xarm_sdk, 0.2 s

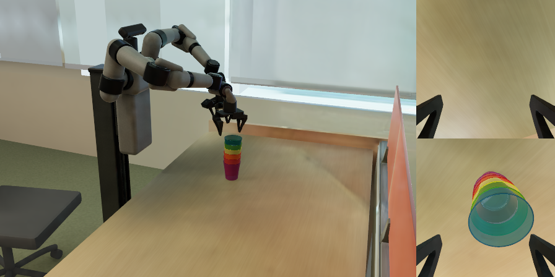R 418 36 225, 1 0 -100, 71 70 1, 89. L 316 237 211, 0 0 -100, -86 51 0, 89. Camera 941 -1727 863, -31 89 -34, 94 33 0
right.set_servo_cartesian([418.3, 36.0, 225.4, 179.4, 0.2, 134.5])
right.set_gripper_position(842)
left.set_servo_cartesian([315.8, 237.0, 211.2, -179.8, 0.0, -120.3])
left.set_gripper_position(837)

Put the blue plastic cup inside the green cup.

right.set_servo_cartesian([401.5, -21.3, 234.0, 179.5, 0.5, 133.9])
right.set_gripper_position(850)
left.set_servo_cartesian([315.9, 236.9, 211.4, -179.8, 0.0, -120.2])
left.set_gripper_position(850)
